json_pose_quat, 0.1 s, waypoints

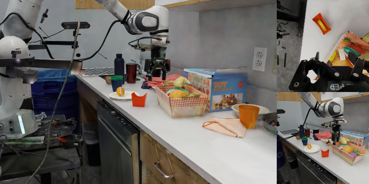R 619 -22 141, -6 -5 -100, 95 31 -8, 88. Camera 90 -1118 372, 36 91 -23, 93 -37 0
{"arm": {"position": [0.619, -0.022, 0.141], "rotation": [0.011, -0.588, -0.808, 0.040], "gripper": 0.088}}

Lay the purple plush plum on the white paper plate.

{"arm": {"position": [0.632, -0.052, 0.139], "rotation": [0.022, -0.579, -0.814, 0.026]}}
